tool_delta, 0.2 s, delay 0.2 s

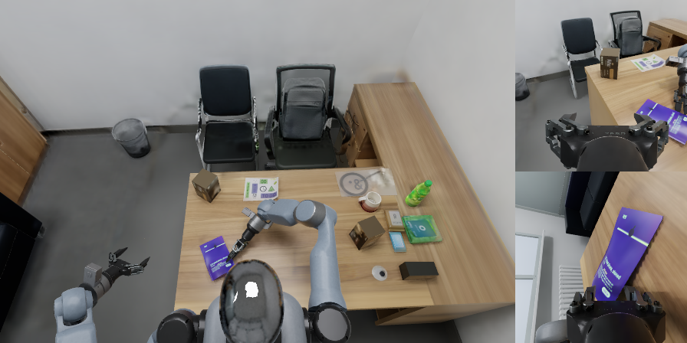R -139 1315 414, -61 44 -66, 20 89 41, 51. L -478 1107 378, 28 60 75, 93 1 -36, 103. Camera 1349, 0 82 57, 100 1 0

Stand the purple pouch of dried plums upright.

R501498508500500500495
